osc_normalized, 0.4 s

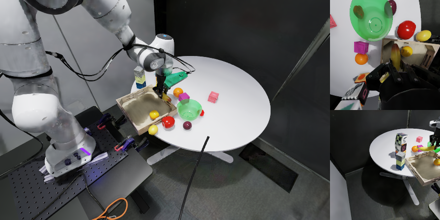R 504 -49 140, -1 3 -100, -100 3 1, 30. Camera 55 -542 758, 46 48 -75, 73 -69 0

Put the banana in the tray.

[-0.059, 0.210, -0.172, 0.000, 0.001, 0.143, 1.00]
